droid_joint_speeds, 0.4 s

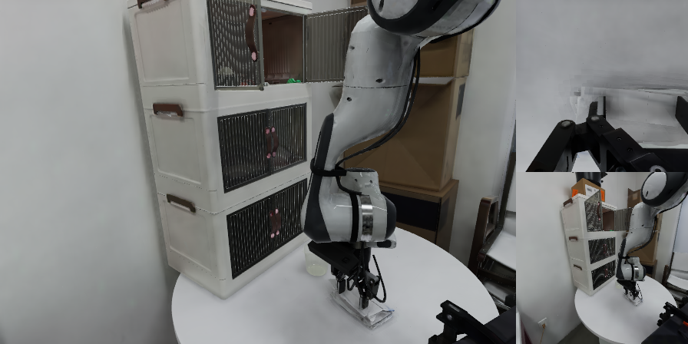R joints 11 58 -4 -119 43 176 51, 489 7 53, -1 1 -100, 100 8 -1, 66. Camera 1 491 596, 86 -42 -29, -45 -89 -6

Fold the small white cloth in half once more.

[0.01, -0.02, -0.01, -0.02, 0.00, -0.01, 0.00, 0.25]
